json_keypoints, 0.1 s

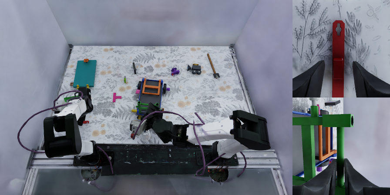R 206 26 167, 80 55 -23, 29 -3 96, 9. L 196 428 31, 1 72 -69, 100 -1 1, 35. Camera -194 36 937, 50 1 -86, 0 -100 -1
{"right": {"points": [110.1, -40.0, 194.1, 202.1, 26.5, 152.9, 210.5, 25.7, 180.4]}, "left": {"points": [194.8, 341.4, 114.2, 223.6, 427.6, 31.2, 168.3, 427.9, 30.7]}}

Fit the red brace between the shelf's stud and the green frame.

{"right": {"points": [110.1, -40.0, 194.0, 203.4, 26.6, 157.2, 209.3, 26.0, 176.3]}, "left": {"points": [195.5, 341.9, 113.3, 224.1, 426.0, 27.9, 168.0, 426.5, 28.0]}}
